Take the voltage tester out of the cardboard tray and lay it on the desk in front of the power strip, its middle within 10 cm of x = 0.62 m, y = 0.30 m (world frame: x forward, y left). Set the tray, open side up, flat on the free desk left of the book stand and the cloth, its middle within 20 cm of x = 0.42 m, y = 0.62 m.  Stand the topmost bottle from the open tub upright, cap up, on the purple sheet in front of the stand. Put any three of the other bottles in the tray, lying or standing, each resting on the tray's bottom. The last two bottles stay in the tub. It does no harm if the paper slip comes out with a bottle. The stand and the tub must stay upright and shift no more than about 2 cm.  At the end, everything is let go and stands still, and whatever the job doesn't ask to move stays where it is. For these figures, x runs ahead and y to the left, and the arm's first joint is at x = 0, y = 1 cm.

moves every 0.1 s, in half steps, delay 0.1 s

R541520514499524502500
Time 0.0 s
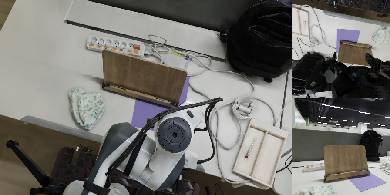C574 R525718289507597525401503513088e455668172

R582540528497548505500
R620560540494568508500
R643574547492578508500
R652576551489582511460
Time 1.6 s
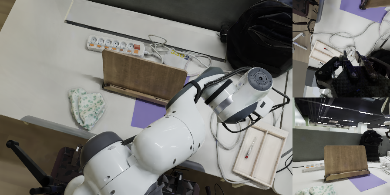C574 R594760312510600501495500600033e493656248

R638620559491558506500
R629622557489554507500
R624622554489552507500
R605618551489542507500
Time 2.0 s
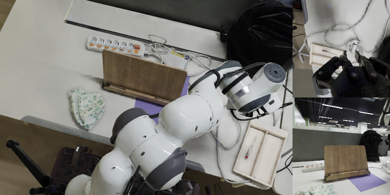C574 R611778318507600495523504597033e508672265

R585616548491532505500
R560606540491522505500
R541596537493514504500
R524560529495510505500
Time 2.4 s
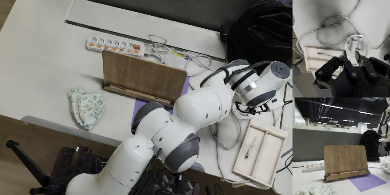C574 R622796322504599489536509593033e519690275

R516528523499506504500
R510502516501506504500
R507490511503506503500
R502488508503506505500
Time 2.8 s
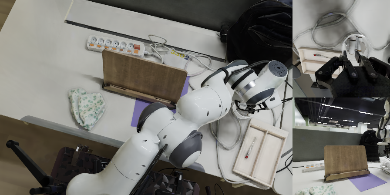C574 R625803325504599486538511592033e522699277

R500492506503506505500
R500496506
R499500504
R499504504
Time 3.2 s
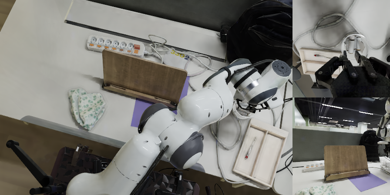C574 R625801325502599488539510591033e523699276

R499504502
hold
hold
hold
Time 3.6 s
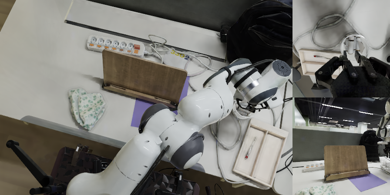C574 R625802326502599488540510591033e524700277

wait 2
R497518505500498484500
R497538511500496469500
R491556513499496459500
R481562505497496457500
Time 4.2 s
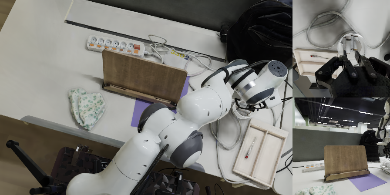C574 R626805328509599490540506591033e522700278

R478552494496496470500
R483540482497496480500
R493530475497498488500
R503526474495498491500
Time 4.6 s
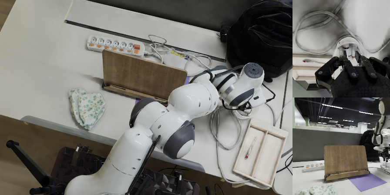C574 R623814331522597490540500592033e517700283

R505522478496498493500
R504520484496498493500
R503518487498498492500
R503516489498498492500
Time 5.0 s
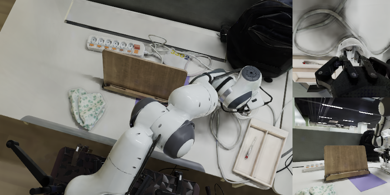C574 R623818330522597490540501592033e517701283

R501514489498498494500
R497510488498498494500
R497506488498496494500
R497502490498496494500
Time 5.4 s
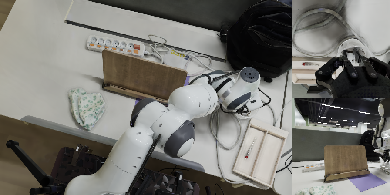C574 R624820329523597489540501592033e517702283

R497500490498496494467
R498498492499496496467
R498498492499496496469
R497500490499496496477
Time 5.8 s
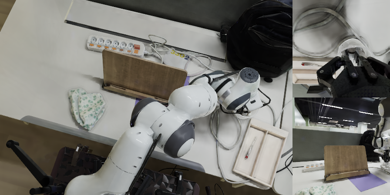C574 R624820329523597489540500592023e517702284

R495500491497496497477
R494500491497498497477
R494500491
R494500491
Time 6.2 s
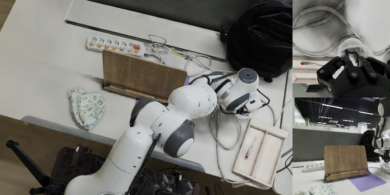C574 R624820329525596490539500592023e517702284

R494500493
R495498495
R495490495
R495482495
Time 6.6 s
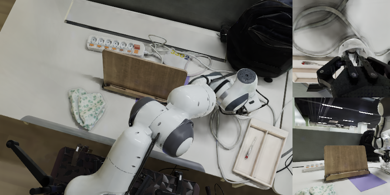C574 R623820328526596489539500592023e516701284

R495468497
R496454499
R509434502
R519418503
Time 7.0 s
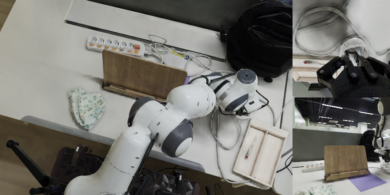C574 R623819327526596489539501592023e515699283

R534408503
R544404503
R539426506
R529452509
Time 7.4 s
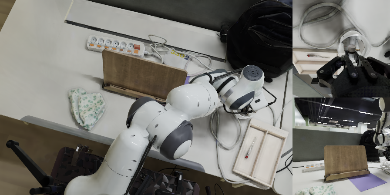C574 R626808326526596488540500591023e515695282

R520474511
R515486510
R514488513501494504490
R514488513501494502490
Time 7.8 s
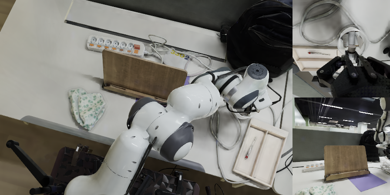C574 R628805326526596488541500591023e515694281

R514488515
R512492513
R509498512
R506502509
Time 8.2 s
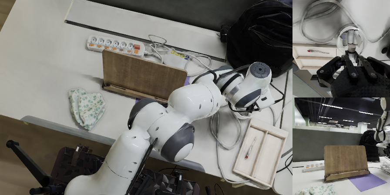C574 R629803327526596489539500592023e516694280

R503506505
R501506502
R500504500
hold
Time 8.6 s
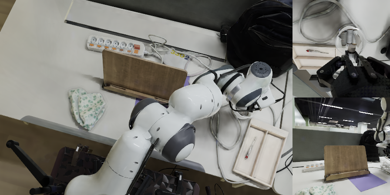C574 R629803327526596489538500592023e517695280

hold
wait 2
R452494490511502524490
R406492482521504546490
R364484472530504565490
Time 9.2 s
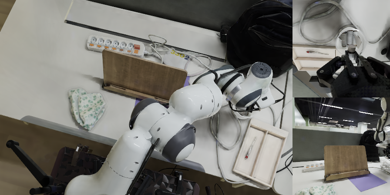C574 R627805327521597490539501592023e517694279

R343470463534504574490
R326464459537504577490
R316466460537504577490
R308474462537502575490
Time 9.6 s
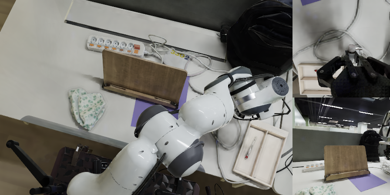C574 R609803323485599506542501591023e521688270

R304484463536502573490
R303494468533502570490
R305500469530504567490
R311508474526504559490
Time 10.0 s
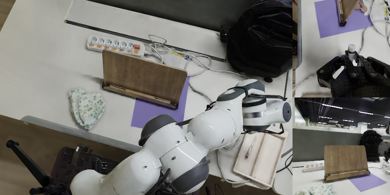C574 R584802319450583524542499591023e524683262

R316512477523504556490
R320514477522502552490
R323516479522502550490
R328520477519502549490
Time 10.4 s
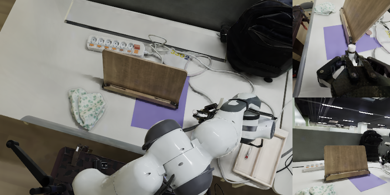C574 R559805318429562534542499591023e526683258

R331524479519502549490
R335530478517504547490
R337534479517504547490
R369542483512504536490
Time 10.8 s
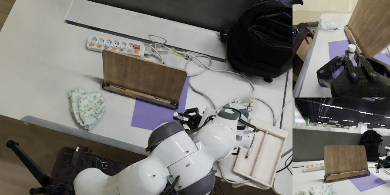C574 R536808316417539540542498591023e529685257

R401550487507502525490
R435552490500502515490
R455548495498502509490
R472540495495502505490
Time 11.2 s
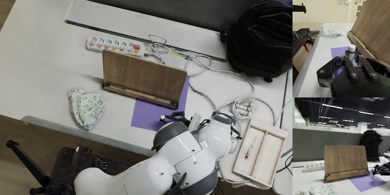C574 R523815315413525542543498590023e532692258

R482534494494502502490
R490530494494500500490
R493526496494500500490
R493522496492500500490
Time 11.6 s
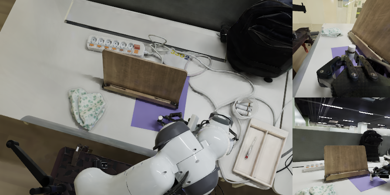C574 R521818315413524543543497590023e534695259

R492522494492500500490
R490520492492500500490
R490518492492500500490
R490516492492500500521
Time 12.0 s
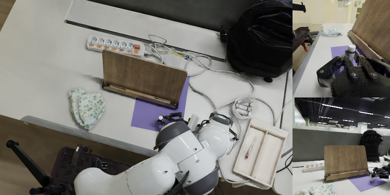C574 R521819316413523543543497590023e534696259

R490516492492500500521
R490514492492500500521
R490514492492500500514
R490510492494500500500
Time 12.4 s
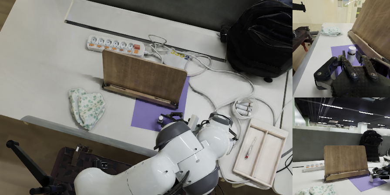C574 R521820315413524543543498590042e534696259

R492506494494500500500
R493502496
R495498497
R498496499
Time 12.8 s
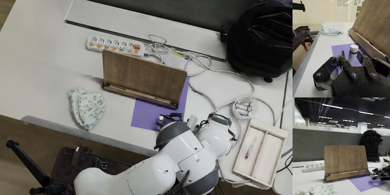C574 R520821315413525542544500590044e534697260

R499494498
R501494498
R501494498
R501494498
R501494498
R501496498
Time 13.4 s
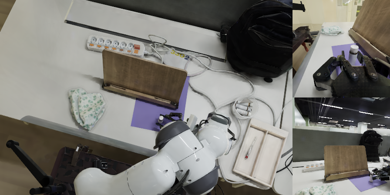C574 R520821315413525542543500590044e534696260

R501498496
hold
hold
hold
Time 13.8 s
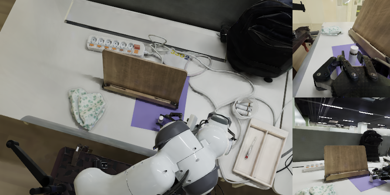C574 R520820315413525542544500590044e534695260

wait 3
R520490490
R542480480
R574464476497500495500
R602450479495500489500
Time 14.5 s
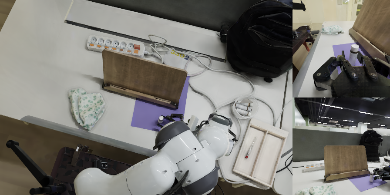C574 R522820313413527542543500590044e533694259

R631436494489500474500
R651430507482500463500
R660426518477498454500
R661430523474498447500
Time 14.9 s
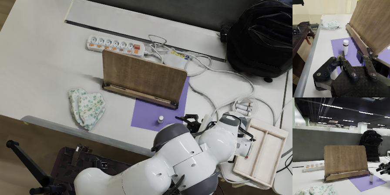C574 R541813311418541541544500590044e531688257

R660440526471498444500
R660448526471498444500
R663462523472498441500
R669476519474498441500
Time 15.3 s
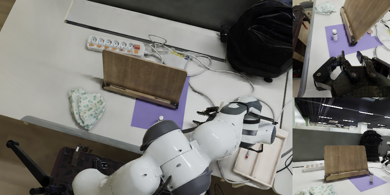C574 R565802314435569533544499590044e524680257

R673492514478498440478
R677504511480498439478
R678520509482496439481
R678534509482496439491
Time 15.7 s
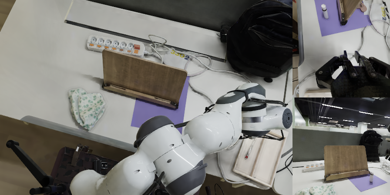C574 R591798316462589524543494590026e520678260

R681546510482494439500
R681556510482494439500
R638570528485494452500
R592578544489496466500
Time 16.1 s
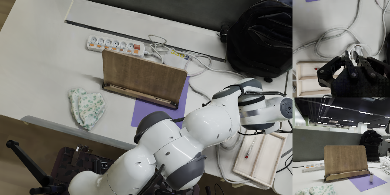C574 R616799316493598517538487591022e521682265

R550570539491496482500
R529554525494498491500
R522536511495498497500
R519524501
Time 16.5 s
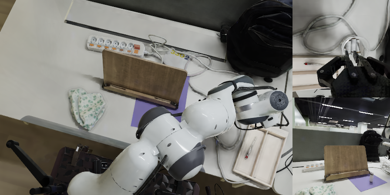C574 R623806322505599515536485592022e522688270

R516522498
R512524499
R508524500
R504520501
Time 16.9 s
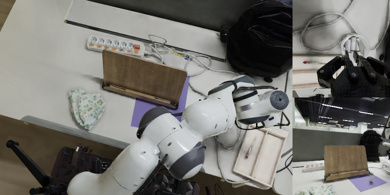C574 R625807322506599514535485592022e523689270

R502512499
hold
R498496499
R496492499
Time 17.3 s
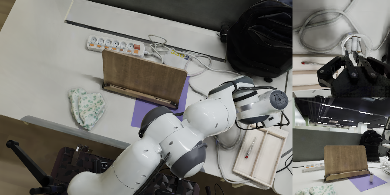C574 R625810322505599513535486593022e524692271

R496494501
R494496500
R494498500
R494498500
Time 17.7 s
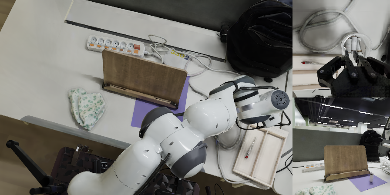C574 R626809322505599513535486593022e524692271

R494498500
R494498500
R494498500
R497518505500498500500
R499540511500496500500
R501556512
R507568511
R515566510
R522560513501496496500
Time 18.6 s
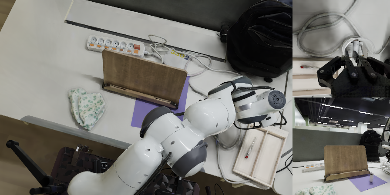C574 R623815323502599512535488593022e525694272

R523548510501496496500
R522542506503498495500
R522534506502498493500
R520530507502498493500
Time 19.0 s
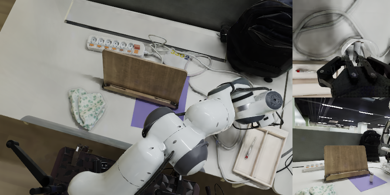C574 R623820323502599512534488593022e526698273

R519528507503498495500
R519528507503498495500
R519524507503498495500
R520522507503498495500
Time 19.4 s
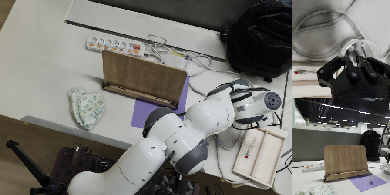C574 R623822323502599512534488593022e527699273

R519520507503498495500
R519518507503498495500
R519518507503498495500
R519518507503498495500
R518518506503498495500
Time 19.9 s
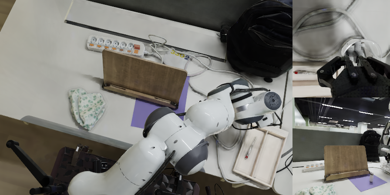C574 R624822323503599512534488593022e527700273

R514518505
R507516504
R502516501
R500516500
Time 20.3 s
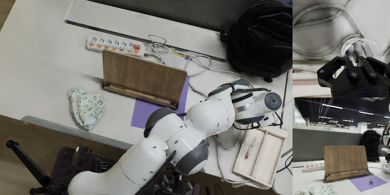C574 R626822324504599513533487593022e527701273

R498516501
R498516501
R498516499
R498514499
R496514499
R496514499
R496514499
R496514499
R496514499500498500478
R496514499500498500478
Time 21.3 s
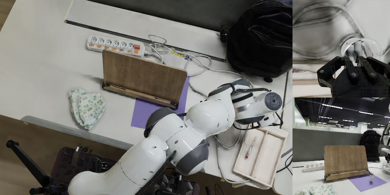C574 R626823324504599513533486593022e528701273

R496514499500500500478
R496514499
R496514499
R496514499
R495514497
R495514497
R495514497
R493510496
R490504494
R490496492
R490488492
R488472493
R488458493
R491434496
R494410500
